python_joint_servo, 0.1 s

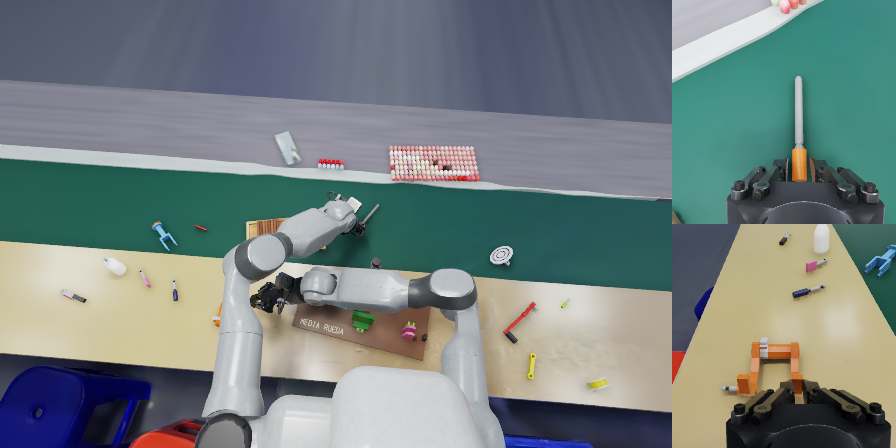R joints 12 83 -75 84 77 -23 -7, 356 327 69, -6 76 -65, 99 -2 -11, 12. L joints 152 84 -77 -52 -121 29 -5, 688 -17 15, 40 -27 -88, -55 -84 0, 27. Camera 69 37 1256, 44 2 -90, 8 -100 1
right.servo_j([0.211, 1.447, -1.318, 1.474, 1.338, -0.405, -0.129])
right.gripper.move(0.012)
left.servo_j([2.646, 1.473, -1.338, -0.899, -2.118, 0.511, -0.079])
left.gripper.move(0.027)

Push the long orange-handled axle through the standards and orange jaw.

right.gripper.move(0.000)
left.servo_j([2.659, 1.482, -1.333, -0.875, -2.110, 0.511, -0.065])
